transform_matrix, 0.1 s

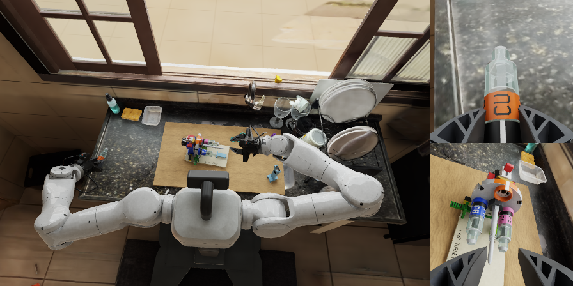R 345 -90 220, 30 75 -59, 92 -6 39, 28. L 312 595 23, 68 -18 -71, -26 -97 0, 29. Camera -178 -25 1209, 47 2 -88, 6 -100 1
right matrix: -0.259 0.917 0.303 0.345 0.659 -0.062 0.749 -0.090 0.706 0.394 -0.589 0.220; gripper: 0.028
left matrix: 0.683 -0.258 0.684 0.312 -0.180 -0.966 -0.184 0.595 0.708 0.002 -0.706 0.023; gripper: 0.029

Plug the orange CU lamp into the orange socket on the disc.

right matrix: -0.240 0.931 0.276 0.348 0.651 -0.057 0.757 -0.080 0.721 0.361 -0.592 0.225
left matrix: 0.683 -0.258 0.684 0.311 -0.180 -0.966 -0.185 0.595 0.708 0.004 -0.706 0.031; gripper: 0.000
